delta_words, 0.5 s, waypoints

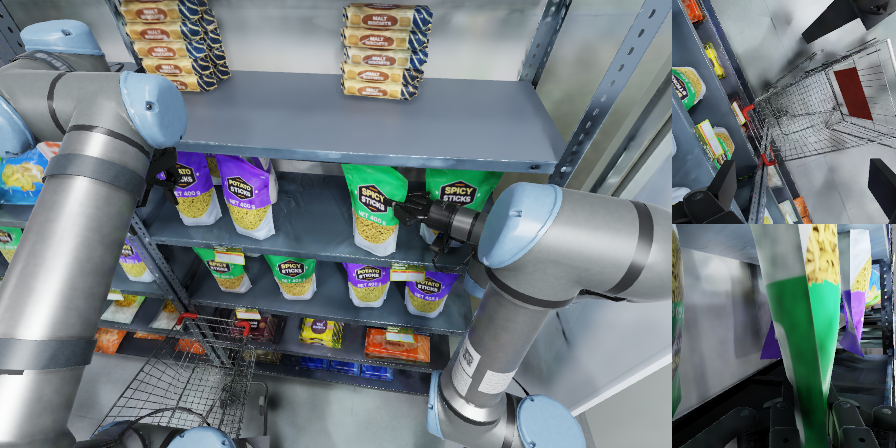R 122 601 649, -82 10 56, -56 -8 -82, 20. L -354 446 444, -2 100 -4, -50 -5 -86, 88. Camera 801, -2 73 69, 100 3 0

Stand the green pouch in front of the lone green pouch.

R down 6 tipaway 0 close 19 L right 0
